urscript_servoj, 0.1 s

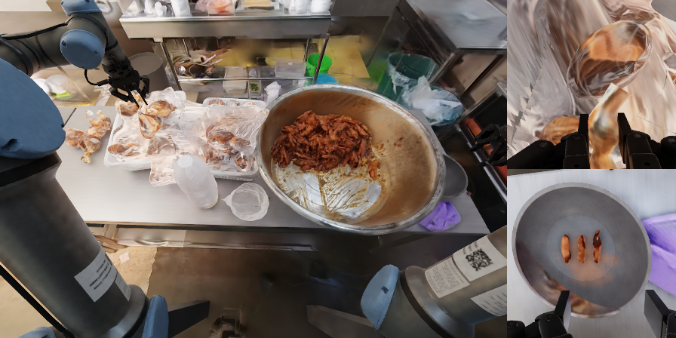R joints 44 -58 89 -121 -90 49, 555 -759 223, 0 1 -100, -100 9 0, 61. L joints -73 -125 -73 -73 90 161, 725 461 301, 0 0 -100, -58 82 0, 24. Camera 132 4 825, 51 3 -86, 3 -100 -2
servoj([0.7663, -1.0074, 1.5572, -2.1175, -1.5650, 0.8497]) # right
rq_move(78) # right
servoj([-1.2783, -2.1787, -1.2676, -1.2693, 1.5673, 2.8062]) # left
rq_move(186) # left

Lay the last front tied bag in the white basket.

servoj([-1.2463, -2.2262, -1.2198, -1.2681, 1.5673, 2.8388]) # left
rq_move(255) # left
